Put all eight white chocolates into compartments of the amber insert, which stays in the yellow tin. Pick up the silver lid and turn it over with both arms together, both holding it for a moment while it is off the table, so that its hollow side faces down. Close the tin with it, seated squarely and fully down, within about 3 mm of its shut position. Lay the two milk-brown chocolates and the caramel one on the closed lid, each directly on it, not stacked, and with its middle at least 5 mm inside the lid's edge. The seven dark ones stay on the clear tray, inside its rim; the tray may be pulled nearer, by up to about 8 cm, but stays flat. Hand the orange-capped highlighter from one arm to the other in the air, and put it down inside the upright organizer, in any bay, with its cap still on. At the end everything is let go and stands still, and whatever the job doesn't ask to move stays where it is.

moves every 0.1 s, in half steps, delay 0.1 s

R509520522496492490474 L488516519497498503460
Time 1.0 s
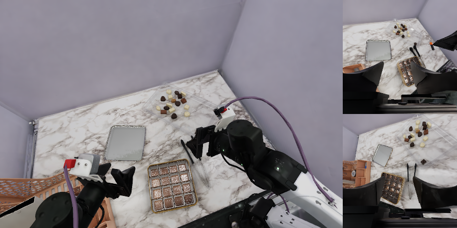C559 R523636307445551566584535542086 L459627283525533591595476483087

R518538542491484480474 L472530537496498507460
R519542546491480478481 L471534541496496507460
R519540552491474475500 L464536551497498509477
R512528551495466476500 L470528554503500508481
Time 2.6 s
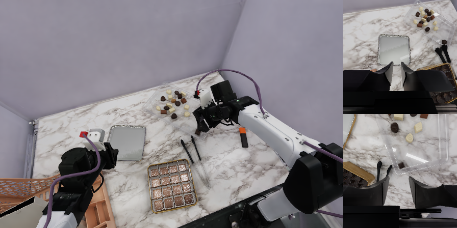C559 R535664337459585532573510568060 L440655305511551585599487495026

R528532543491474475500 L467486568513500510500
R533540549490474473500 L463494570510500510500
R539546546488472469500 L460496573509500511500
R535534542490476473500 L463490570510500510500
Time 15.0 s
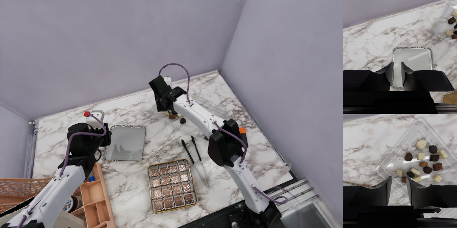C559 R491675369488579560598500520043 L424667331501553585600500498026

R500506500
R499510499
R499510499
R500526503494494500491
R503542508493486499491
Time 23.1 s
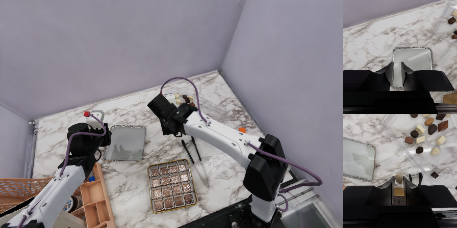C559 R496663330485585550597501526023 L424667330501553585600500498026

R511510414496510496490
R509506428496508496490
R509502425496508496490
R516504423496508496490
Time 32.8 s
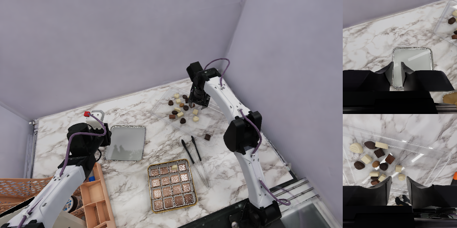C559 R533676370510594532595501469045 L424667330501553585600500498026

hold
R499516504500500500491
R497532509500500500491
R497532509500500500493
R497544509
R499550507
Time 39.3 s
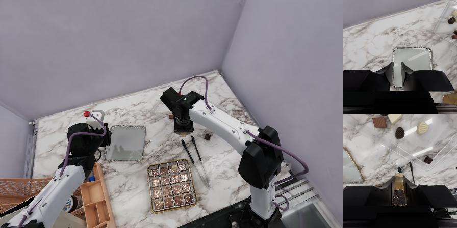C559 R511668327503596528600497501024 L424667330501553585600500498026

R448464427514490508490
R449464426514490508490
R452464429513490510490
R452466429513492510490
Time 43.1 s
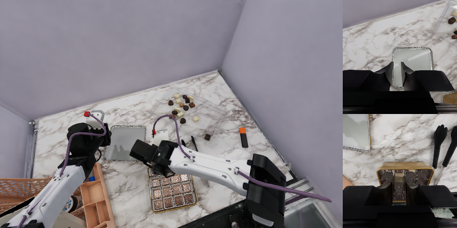C559 R491674291493594534598500519024 L424667330501553585600500498026

R501532499
R503530497
R501524499
R501520499
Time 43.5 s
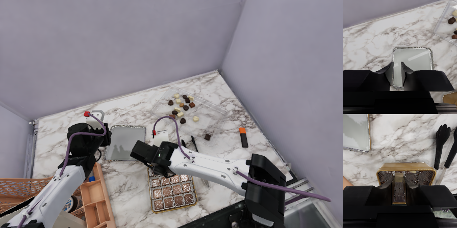C559 R490676292492594534598501519024 L424667330501553585600500498026

R501518499
R504520499499498496514
R506520497499498496506
R506518497499498496505
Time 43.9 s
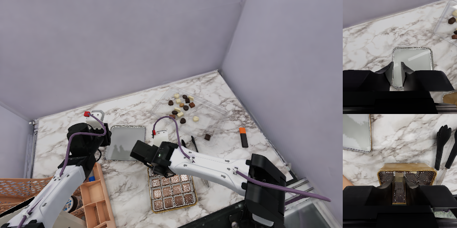C559 R490676292492594534598502519028 L424667330501553585600500498026

R506516497
R501512499
R501510499
R501510499
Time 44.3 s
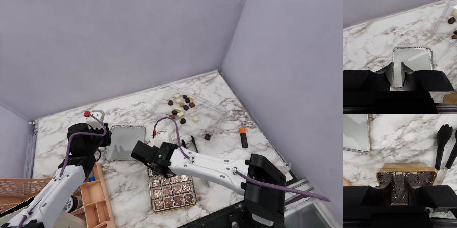C559 R490677292492594534598502519029 L424667330501553585600500498026

R504476501
R506438506
R509416525501500499515
R508402544504500501515
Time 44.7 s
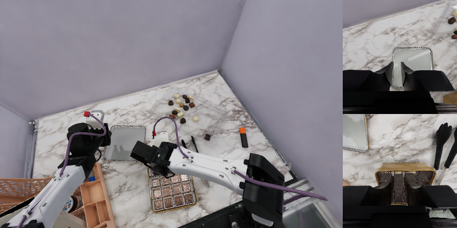C559 R491675292493594534598500519031 L424667330501553585600500498026

R519424566507500501512
R532446584508502500500
R534462586511500500500
R527468590513498501500
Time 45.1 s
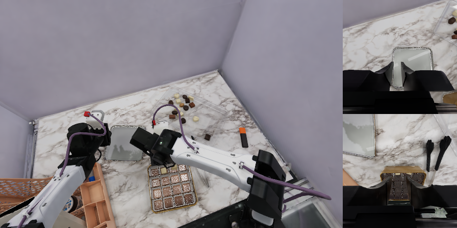C559 R492668300493593536598500519044 L424667330501553585600500498026

R518470593516496504500
R511472603518496507500
R510474613520498508500
R507478616520498508500
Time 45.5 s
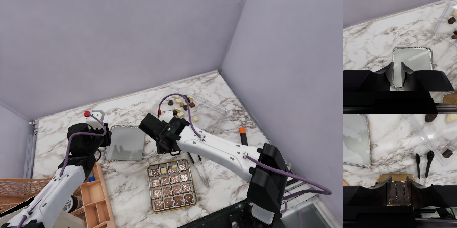C559 R497666312493592539598499519044 L424667330501553585600500498026

R505480616520498508500
R505480616520496508500
R505478616520496508500
R507476616521496510500
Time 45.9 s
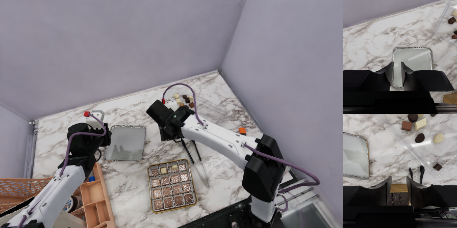C559 R499667326493589545598498519044 L424667330501553585600500498026

R506476617521496510500
R506474614521496510500
R503474617521496510500
R503476615521496510500
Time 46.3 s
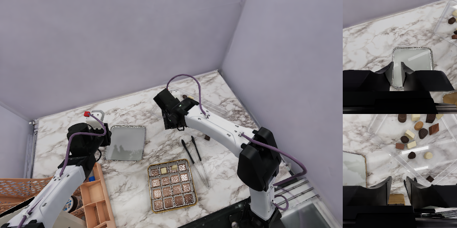C559 R503668341492586551598498519044 L424667330501553585600500498026

R505476616520496511500
R505476610520494511500
R503480612519494512500
R503482612519494512500
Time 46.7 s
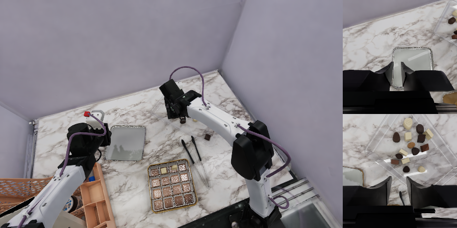C559 R505669356492582556598497519044 L424667330501553585600500498026

R500484600517494511500
R502488599517494511500
R501490590516494510500
R499488588514494511500
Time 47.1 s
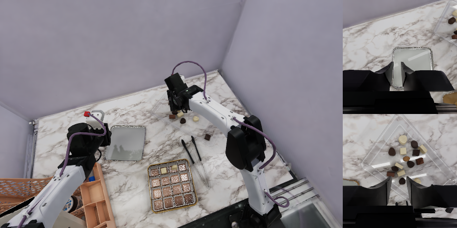C559 R508672369490580560598497520044 L424667330501553585600500498026

R497482569513496510500
R498482559511496511500
R495480551511496511500
R495480551511496511500
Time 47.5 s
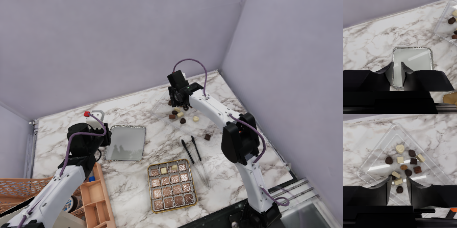C559 R509675376490578561598497521044 L424667330501553585600500498026

R495480551511498511500
R498480548510498510500
R498478542510498510500
R498476542510498510500
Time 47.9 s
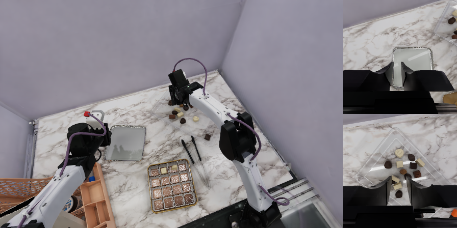C559 R509677380489578562598497521044 L424667330501553585600500498026

R499478538510498510500
R498476540510498510500
R498476534509498508500
R496472530509498508500
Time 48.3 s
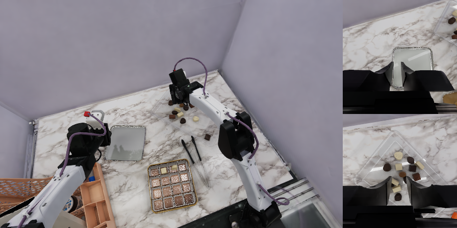C559 R509678383489577563598497521044 L424667330501553585600500498026

R496470524507498510500
R497470520507498510500
R497470520507498510500
R497470520507498510500
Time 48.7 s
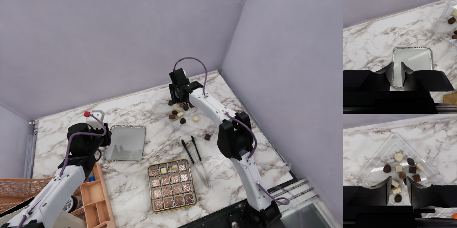C559 R509678384488577563598497522044 L424667330501553585600500498026

R499472518507500507500
R497472517507500507500
R495478511507500504500
R493488504
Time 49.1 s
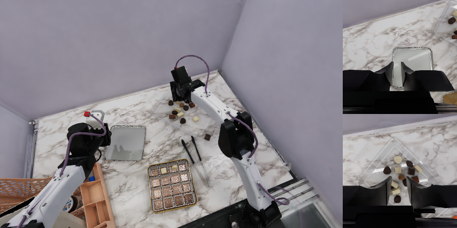C559 R509676386486575564598500522044 L424667330501553585600500498026

R496494499
R497496497
R497496497
R499498496
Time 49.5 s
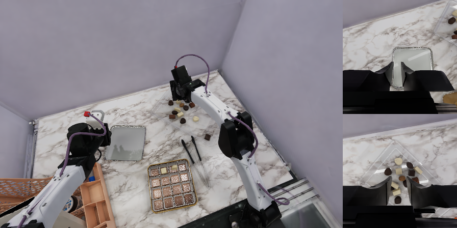C559 R509675387485574566598500522044 L424667330501553585600500498026

R500498497
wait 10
R497514509500500500491
R496528518500500500491
R496528518500500500493
R492540523
R493558518
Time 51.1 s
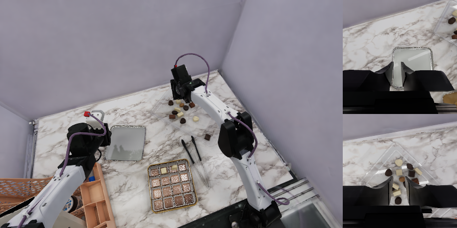C559 R508674388485573567598501522036 L424667330501553585600500498026

R493564516
R497566511
R497556511
R496548513
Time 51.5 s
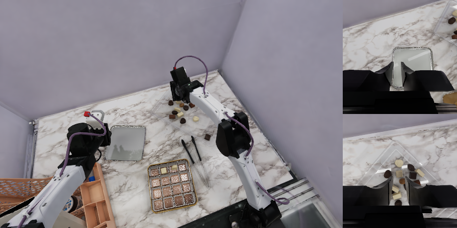C559 R508678389485574566598500522036 L424667330501553585600500498026

R497554509
R500562506
R501566501494500497500
R501562501494500497500
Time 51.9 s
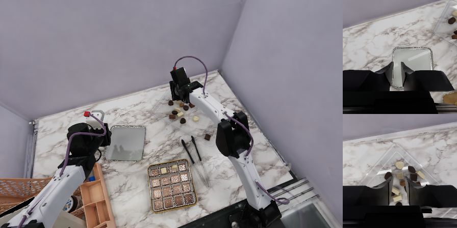C559 R507679390484572567598501522036 L424667330501553585600500498026

R501562501494500497500
R503562500493500496500
R503562500493500496500
R503560500493500496500
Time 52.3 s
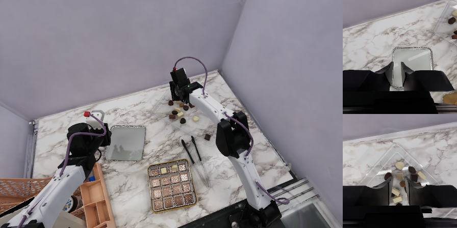C559 R507679390484572568598501522036 L424667330501553585600500498026

R503556500493500496500
R503554500494500497500
R503552500494500497500
R503546500494500497500
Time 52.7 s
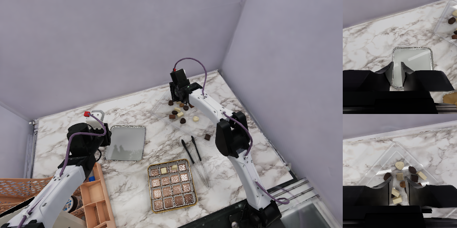C559 R507682390484572567598501522036 L424667330501553585600500498026

R503534497
R504516499
R501496501
R500488503
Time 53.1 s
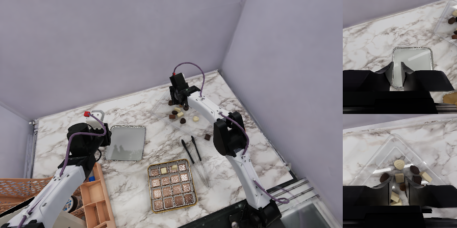C559 R508688390486575565598499522036 L424667330501553585600500498026

R500488503
R500488503
R500488503
R500488503
R499490501
R499490501
R497490500
R497490500
R497490500
R497490500
R497490500
R497490500
R499490501
R499490501
R499490501501500501465
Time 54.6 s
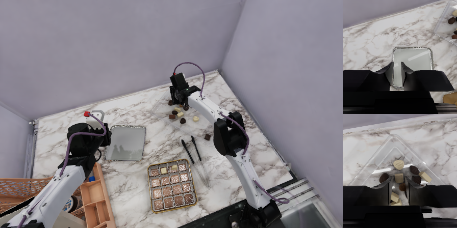C559 R508688390486575565598500522036 L424667330501553585600500498026

R499490501501500501465
R499492501501500501476
R499492501501500501476
R499492501501500501476
R499492501
R500492500
R500492500
R500494500
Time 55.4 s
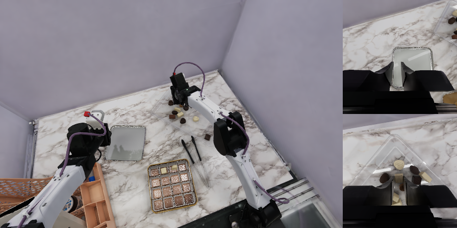C559 R508688390485575565597500522025 L424667330501553585600500498026

R500498500
R501506499
R501512499
R501512499
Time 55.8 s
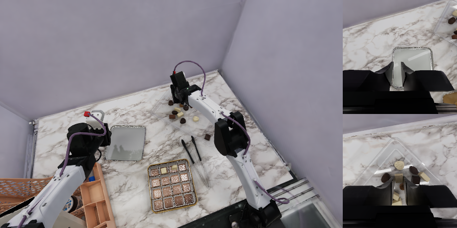C559 R507686390485574566597500522025 L424667330501553585600500498026

R501510499
R501510499
R501508499
R500506500
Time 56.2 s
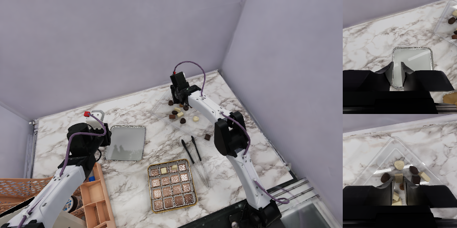C559 R508686390485574566597500522025 L424667330501553585600500498026

R500504500
R500504500
R500504500
R500504500
R500504500
R500504500
R500504500
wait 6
R500492503
R497480506
R497468506
R499468501
R507474479493500496490
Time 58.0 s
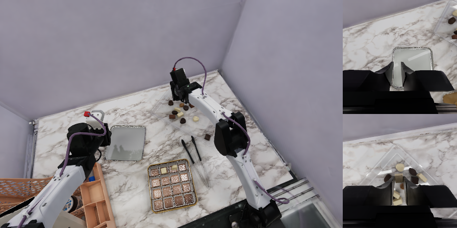C559 R506679392483571568597501522025 L424667330501553585600500498026

R511478457487500493490
R510462432484500493490
R507430412486502495490
R501406401491502497490
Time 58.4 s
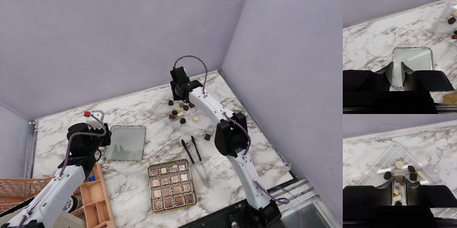C559 R508679388486575564598500522025 L424667330501553585600500498026

R491394400
R486414411500502500490
R487448410497502500490
R493476410494504497490
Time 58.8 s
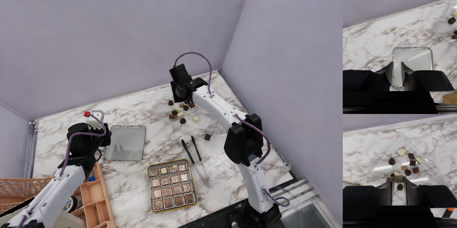C559 R508665376484576563597501523025 L424667330501553585600500498026

R501498401490506496490
R497490400494506497490
R491478400497506500490
R491472400
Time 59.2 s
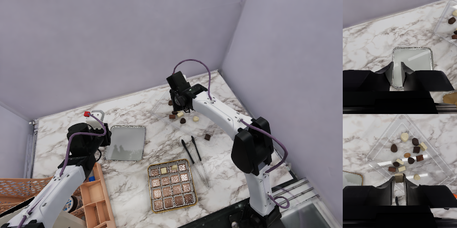C559 R508667361487581557597500523025 L424667330501553585600500498026

R492472434504506501490
R495478434503506500490
R496486429500506500490
R500496408497506497490
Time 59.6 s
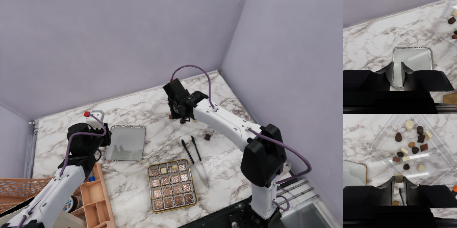C559 R506664350486581557597501523025 L424667330501553585600500498026

R499492424
R497484425499504499490
R503488422499506499490
R508496405496508496490
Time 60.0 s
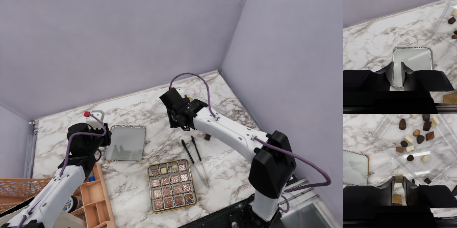C559 R504664339485582555597502523025 L424667330501553585600500498026

R509498419496506496490
R504496418496506496490
R510498418496506493490
R515504401494506492490
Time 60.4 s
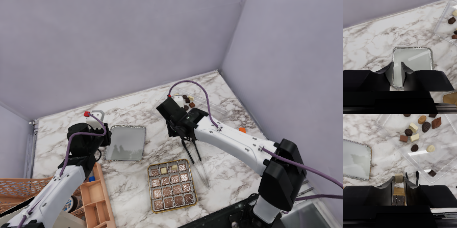C559 R503663328485583553597504522025 L424667330501553585600500498026

R514502416494506492490
R514500416496506493490
R517500419496508493490
R520506402493508490490
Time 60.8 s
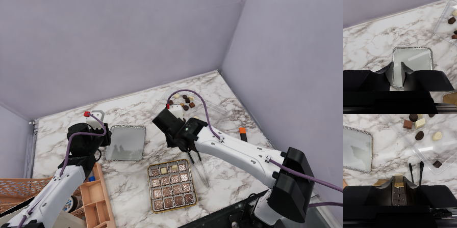C559 R501663317485585551597504522025 L424667330501553585600500498026

R520504419496506490490
R520504419496506490490
R523506419496508490490
R524510409494508489490
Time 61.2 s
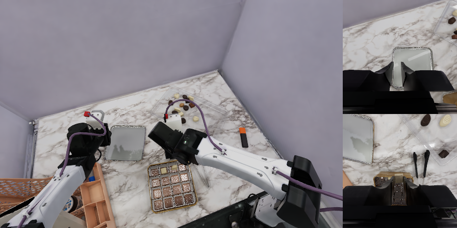C559 R500663305485586548597505522025 L424667330501553585600500498026

R521514398494506489490
R524520406496506490490
R530520432497508489490
R530526449500508489490
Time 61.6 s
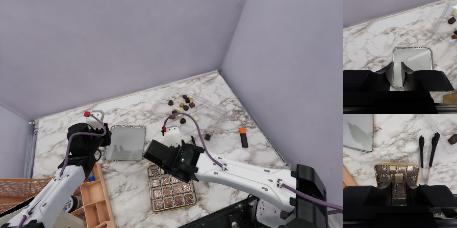C559 R499664291485588545597505523025 L424667330501553585600500498026

R528530463501508490490
R528532468504506490490
R524530473504506493490
R517522483506504494490
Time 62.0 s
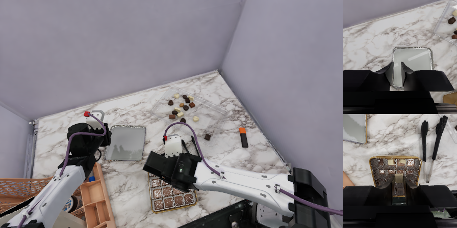C559 R501668285488589543598503521025 L424667330501553585600500498026

R514520488507504496490
R514516491507504496490
R515520493506504494490
R517522494506502494490
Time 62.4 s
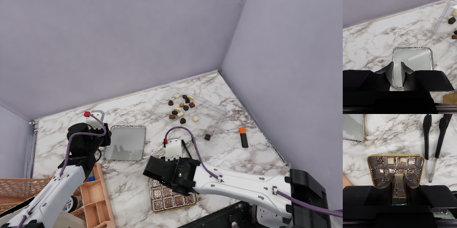C559 R500671284488589544598504520025 L424667330501553585600500498026

R517524497506502494490
R518524495506502491490
R517518497506502491490
R517512497506502491490
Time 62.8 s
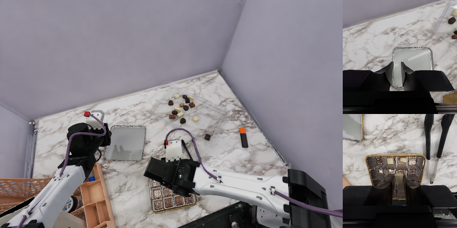C559 R500672283487589544598504519025 L424667330501553585600500498026

R518514495506500491490
R520514497504500490490
R521514495504500490490
R518510495504500490490
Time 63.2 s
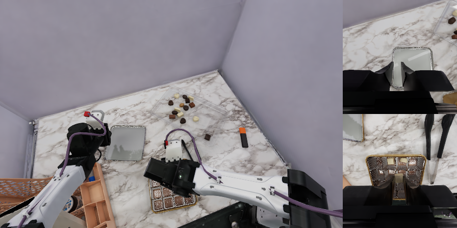C559 R501673283488589544598504519025 L424667330501553585600500498026

R516508498504502493490
R511504500
R511504500
R507502498
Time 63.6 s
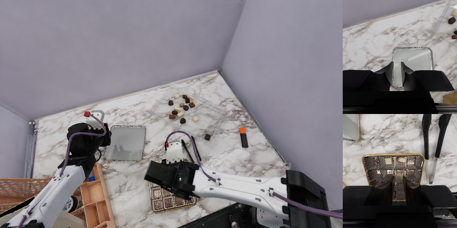C559 R502674283490588547598501519025 L424667330501553585600500498026

R504502499
hold
hold
hold
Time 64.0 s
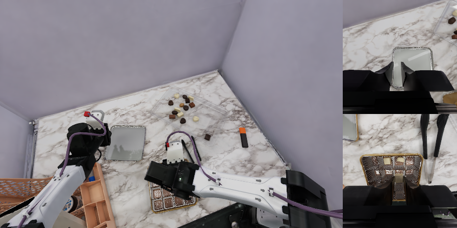C559 R503674283491588547598500519025 L424667330501553585600500498026

hold
R500508500
R499514499
R500520500497498500490
R494524500
R490518502
R489514503
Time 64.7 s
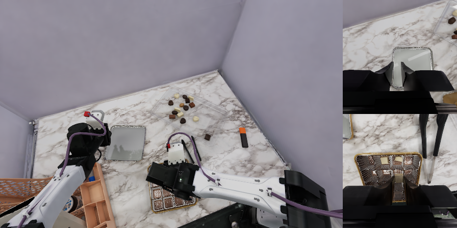C559 R504676283492588546598499519025 L424667330501553585600500498026

R489508503
R489508503
R490508502499498501514
R490508502499498501506
